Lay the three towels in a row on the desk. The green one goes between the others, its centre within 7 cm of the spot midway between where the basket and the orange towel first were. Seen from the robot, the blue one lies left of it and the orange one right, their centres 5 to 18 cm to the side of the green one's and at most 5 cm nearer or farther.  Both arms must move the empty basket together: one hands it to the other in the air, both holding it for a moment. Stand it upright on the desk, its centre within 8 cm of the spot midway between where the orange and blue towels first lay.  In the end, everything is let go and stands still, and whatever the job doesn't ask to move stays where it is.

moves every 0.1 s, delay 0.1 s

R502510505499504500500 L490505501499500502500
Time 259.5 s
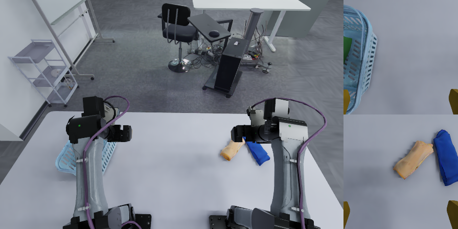C550 R580647341499588547600501500093 L442646342499587549600501501093

R504520510498508501500 L479509501499500503500
R507537518495518502500 L458519503497501508490
R509546526494526502500 L444524506496502512490
R511551531493533502500 L432530509494504517485
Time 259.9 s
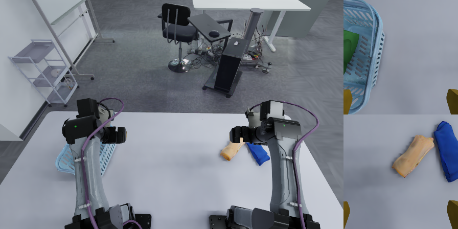C550 R580655342502591542600502492093 L434649341494588546600504505086

R514552533493538502500 L424532511493506521489
R516550533494540502500 L421531510493507523486
R516550532494541501500 L421529511493507523491
R515548529495538501500 L430524510494507521491
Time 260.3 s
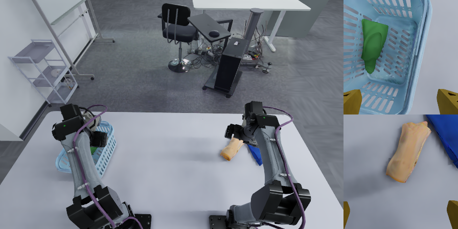C550 R583673351510595528592502460093 L411661342480591538598520503068

R513547526495535500500 L438519510496506518494
R510537520497527500500 L453513508497505514495
R507528516498520499500 L463509507499504511500
R505514510500513498500 L477505506499503507500
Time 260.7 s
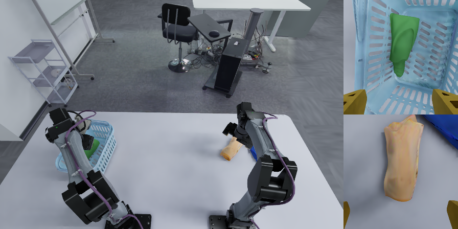C550 R586686358515597518577500436093 L395668344469589534594533499060

R503506505501508498500 L487503504500502504500
R502501503501505498500 L493502502500502503500
R501501501500503498500 L495501501
R501502500499503498500 L495501500
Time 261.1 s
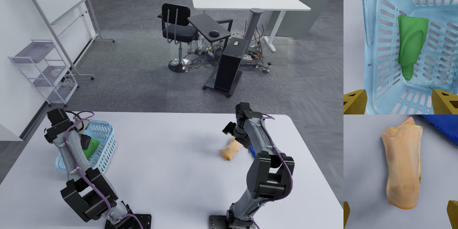C550 R587689360516597517571500430093 L391669345466587535593537496059

R501502499 L496500500
R501502499 L496500500
R501502499 L498501500
R500502499
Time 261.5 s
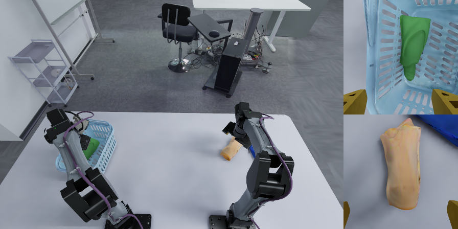C550 R587689360518597517570499428093 L390669346465587535592539495059

hold
hold
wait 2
R501505499 L498511501499500501500
R502510499 L495522502499501503500
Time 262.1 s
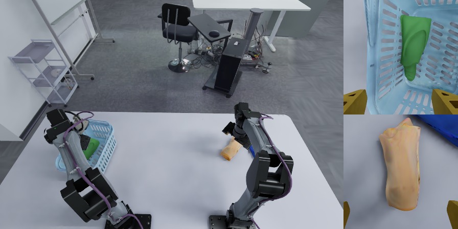C550 R587690360519597516569499428093 L390669346465587535592539495059

R504519500500499500500 L491539503497502509500
R506528500 L487547506498504514500
R508536502 L483548510499505519500
R509539506501498500500 L479543514501506522500
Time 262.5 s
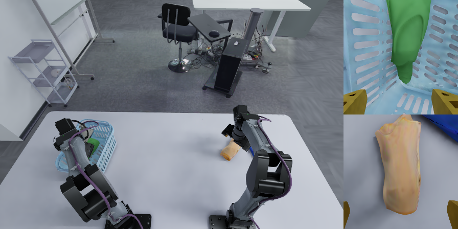C550 R587695359519597515569498428093 L388686343462588529590542491059

R511538509502497500500 L478536518503506521500
R511536511503497500500 L479535519504505517500
R510531511503497500500 L482529518505503513500
R509528511504498500500 L486525516505502510500
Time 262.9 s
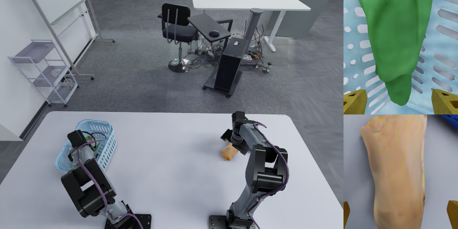C550 R589707360519597513569496428093 L385704343452583528584553485059

R507524510503498501500 L489516515506502507500
R507521508503498501500 L492512513505501506500
R506517506502498501500 L498510509502501498500
R504514504502498501500 L503511506500501490500
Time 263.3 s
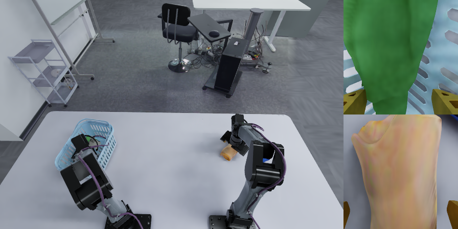C550 R591714363519597514569497428093 L381710346447578531579559487059

R503510502 L507513503497502484500
R502507501 L511515502496502480500
R502505499 L515517498495502478500
R502505499 L519519496495502476500
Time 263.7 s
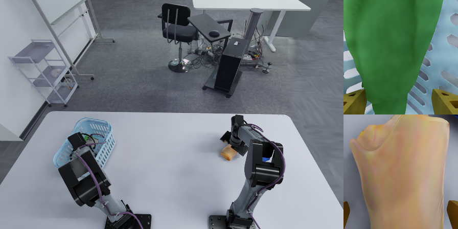C550 R591716364520597516569498428093 L379710348451581532582555487059

R502505498 L521521494494501477500
R502505498 L522522494494501478500
R501504498 L523521492494501481500
R499503499 L523520492495501484500
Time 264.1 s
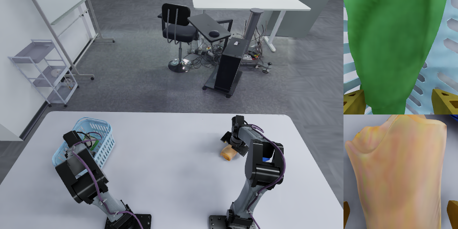C550 R592717363520597516570498428093 L378710349458585532587548486059

R497502500 L522520491495501485500
R498501500 L522520491495501486500
L522520491495501486500
L522519491494501487500
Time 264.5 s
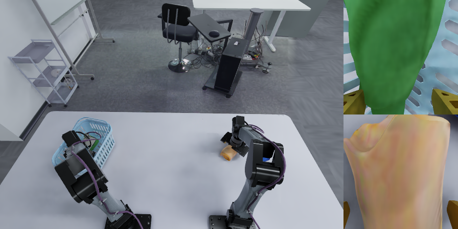C550 R592717363518597516571498429093 L378710350460586533588546487059

L521519490494501488500
L521519490494502488500
L521519490494502489500
L521519490494502489500
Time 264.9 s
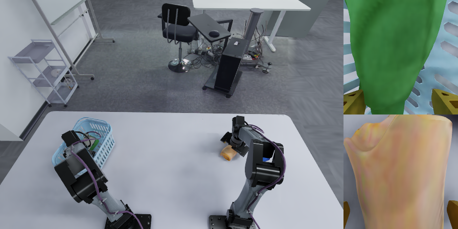C550 R592717363518597516571499429093 L379710350462586533589544487059

L520519490493502489500
L520519490493502489500
L521519490493502489500
L500500500500500500500
hold
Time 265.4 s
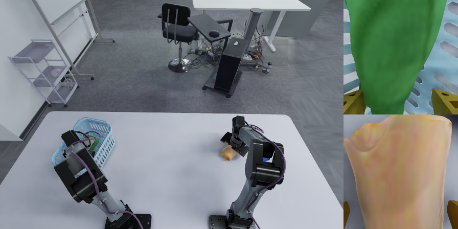C550 R592717363518597516571499429093 L378710350462586533589544488059

hold
L502501499
L506502498499500498500
L510503497498499496500
L514503497498499494500
L517503496497499492500
L519504494497498491500
L523504493496499490500
L522505493496499491500
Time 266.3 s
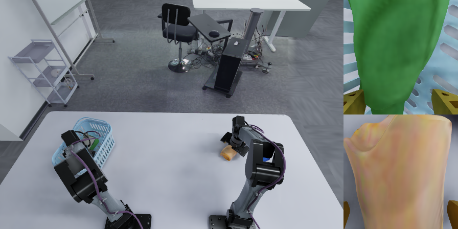C550 R592717363518597516571499429093 L379710350463587533590542490059

L521505493496500492500
L520505493496501493500
L520505493495501493500
L520505493495502493500
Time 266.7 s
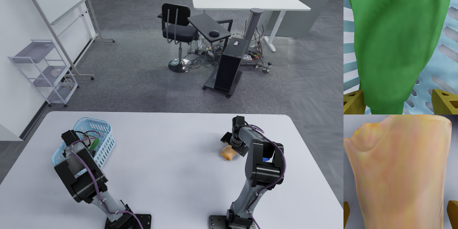C550 R592717363518597516571499429093 L379710350463587533591542492059

L520505493495502493500
L519505492495502493500
L516505492496501494500
L512504492496500495500
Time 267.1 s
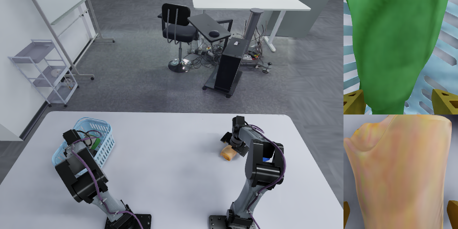C550 R592717363518597516571499429093 L382711350466588532591539490059

L507503493497500497500
L504503494
L501502495
L500501497
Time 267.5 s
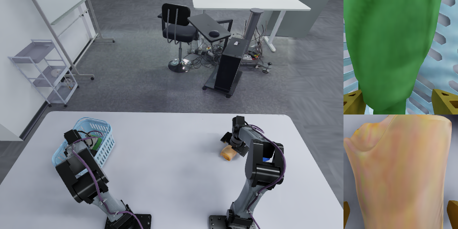C550 R592717363518597516571499429093 L385712348470591530593534488059

L494497502501499503500
L484490511505499507500
L482489514507499508500
L500500500500500500500
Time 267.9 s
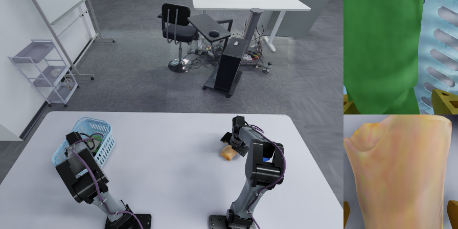C550 R592717363518597516571499429093 L389715344476594524595527486059

hold
hold
L499499501
L498499502
L498499502
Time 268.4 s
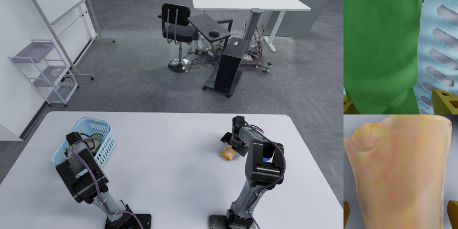C550 R592717363518597516571499429093 L389715344477594524595527486059

L493498507502494501521
L489498511502487500521
L489499517502482500511
L490499521502480501500
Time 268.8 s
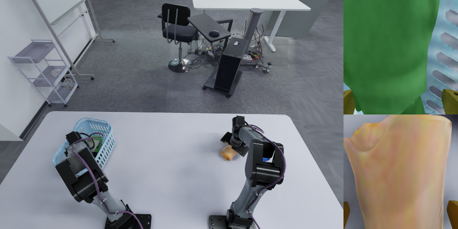C550 R592717363518597516571499429093 L389715346477594523596526492079

L492499514502485501500
L492498507501489502500
L491497501500493502500
L491497501500496503500
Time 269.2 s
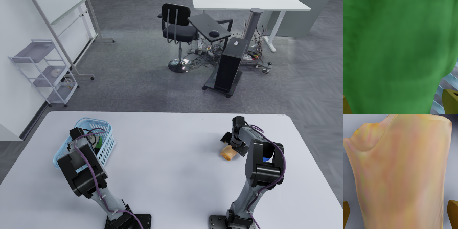C550 R592717363518597516571499429093 L389715350476594522597524504079

L491497502500497503500
L491497502500498503500
L492497502500498503500
L495499501
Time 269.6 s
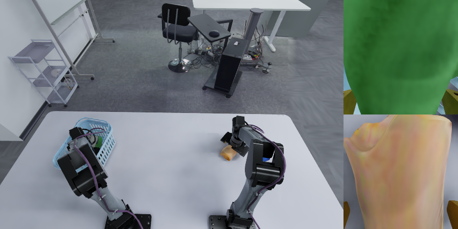C550 R592717363518597516571499429093 L388715350474594521597525507079

L497500501
L498500501
L498499502
L499499502
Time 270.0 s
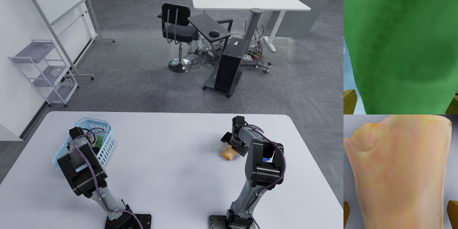C550 R592717363518597516571499429093 L387715350473594520596526507079

L499499502
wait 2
R500500500500500500460 L500499501500501500460
R500500500500500500460 L500500501500501500460
R500500500500500500460 L499499501500501500460
R500500500500500500460 L501502499500501500460
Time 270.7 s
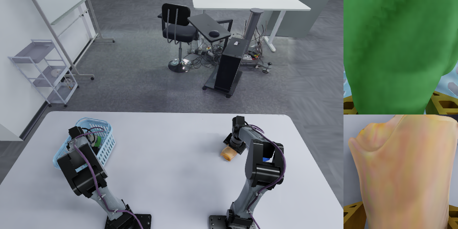C550 R592717363518597516571499429056 L386714350472594521596527508044

R500500500500500500460 L502502499500501499460
R500500500500500500460 L502502499500501499460
R500500500500500500460 L501502499499500500460
R500491500 L501492499
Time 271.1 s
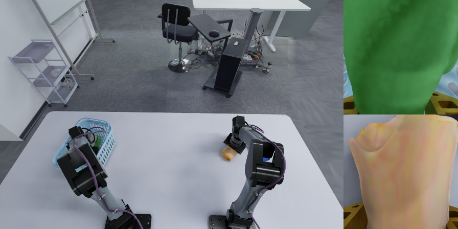C550 R592717363518597516571499429053 L386714351472594521596527508043

R500482500 L501481499
R497462501 L500457498502503498490
R494442501 L499434498504506496490
R474429502503493500490 L502410496511513493490
R455424500505486500490 L505393491516518489490
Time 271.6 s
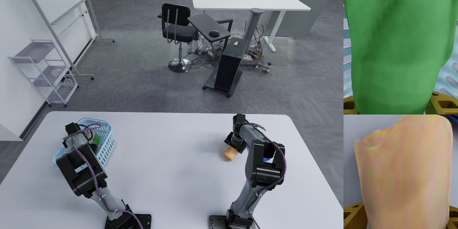C550 R591711362517598513571497430053 L385706352475594523597525505043

R430443494503476500490 L512390485519522486490
R419464490501471500490 L518394484519526484490
R417482488500467500490 L526411484516525484490
R419491488500466500490 L532426485513523483490
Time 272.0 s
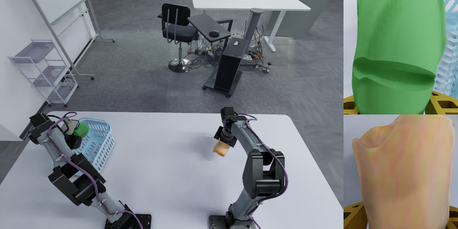C550 R570697362514597520586498449053 L379673350485589543598519493043

R422494488501467501490 L534453488508519483490
R425495489502469502490 L531473491504515483490
R434494492502475502490 L527489492501510486490
R443495494502480502490 L523493494501506489490
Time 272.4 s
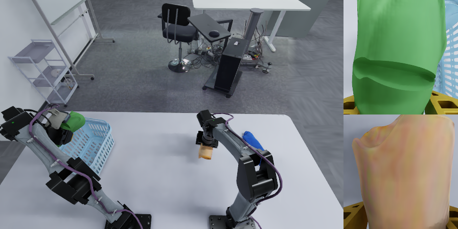C550 R548698359509597521597496477053 L382656348498585553597515480043

R456495499502486503490 L519495495501504492490
R465495503502490503490 L515494496502503494490
R476494507502494503490 L512493498502502495490
R483493508503496503490 L511493498503502495490
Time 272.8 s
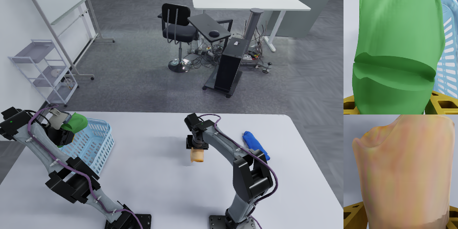C550 R534699355505597522600496495053 L385656347504586551597509476042

R487492507503497503490 L509493498503501496490
R489492507503497503490 L506495499502501497490
R489492507503497503490 L503496499
R489492507503497503490 L502496500
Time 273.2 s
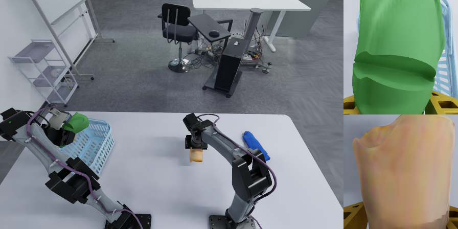C550 R533699355505597522600496496053 L387655347509584553597506475042

R490493507502498503490
R492496505502498502490
R496499503
R498501501
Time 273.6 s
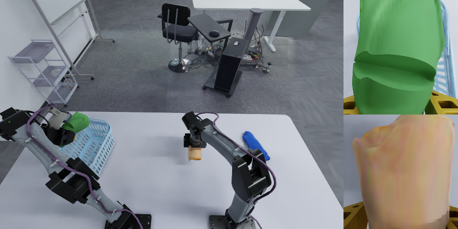C550 R531697357502597524600498498053 L388654347509584553597505475042

hold
hold
hold
hold
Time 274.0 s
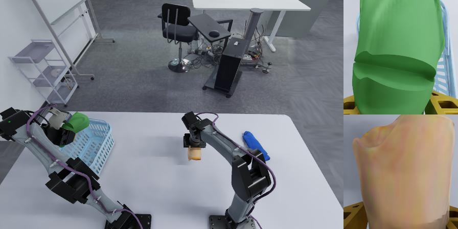C550 R531697357502597524600498498053 L388654347509584553597505475042

hold
hold
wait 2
R495508498 L506500500
R489516498 L512499500
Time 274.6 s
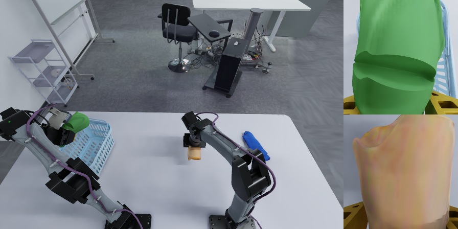C550 R530697357502597525600498498053 L387654347509584554597506475042

R483531497 L525498501
R481543495 L536495500
R487547495498503500490 L550487503501499503490
R493544498500504500490 L555483505502498505490
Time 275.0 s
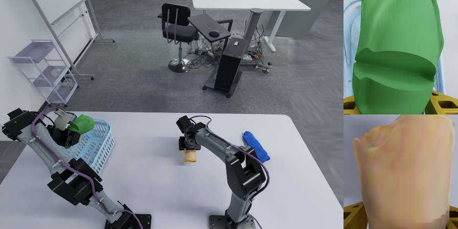C550 R524705356501597524600498502053 L395656346513585551596501474042

R498532501501505501490 L557485505502497504490
R501524502502505501490 L556488505502496503490
R501514501502504500490 L553493505501494503490
R502509499501503500490 L553495505501493503490
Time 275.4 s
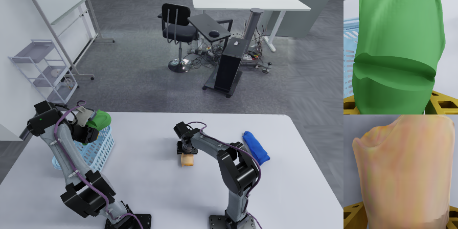C550 R522715356501597524600499501053 L416651348513585551595503470042

R504506498500503499490 L552500506500492504490
R505506496499503499490 L551503506500490504490
R506507495499503498531 L548509506499488505490
R506507495499503498531 L546514507499487505490
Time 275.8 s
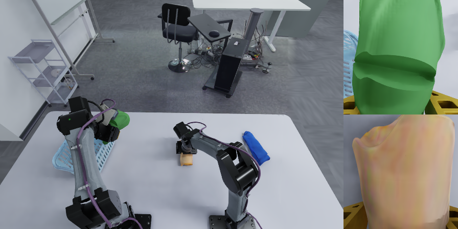C550 R521715357500597525600500501055 L438652348513587548595503469042

R506495495499503498526 L542519508500486505490
R505481497 L539523510501485505490
R506457498 L537526511502484506490
R507435499 L536527512503484506490
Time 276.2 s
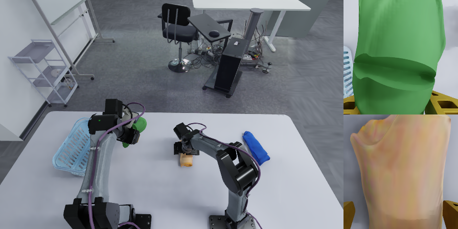C550 R522716356501597524600500499083 L457660348509591540596503471042

R522417501502500500500 L536527513504484506490
R540409498503499500500 L536529515504484505490
R566427492502497499500 L536534516503484505490
R582447489501495499500 L537541517502485505490
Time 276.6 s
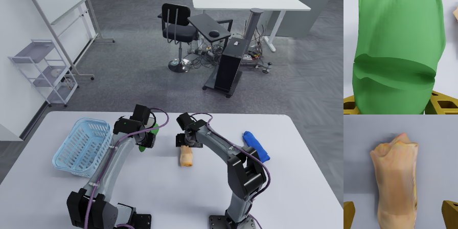C550 R524698359499596527600501498083 L470668348504592538597506476042

R588471486500491499506 L534546516502486504490
R586487483500488500506 L531548515502486504490
R581494484500486501506 L524550514503487504490
R577493488503484502500 L520552514504488504490
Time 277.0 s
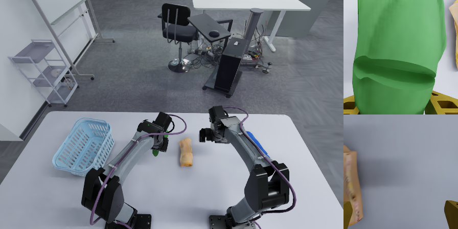C550 R558687358502595530600500495089 L485685349498595531598508483042

R574489493506483503500 L513552513505490503490
R573487495508482503500 L508549512505491503490
R572486498509482503500 L504543512506492502490
R571486502510481503500 L502539512506494502490
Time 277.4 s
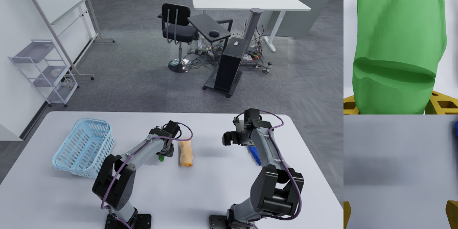C550 R587688355499596530600502499091 L490701349493596527599510489042

R569486506510482503500 L501533510507495502490
R565488505508482503500 L500530509506496503490
R552489502507484503500 L499523508506497503490
R542489501506485503500 L499519507506498503490
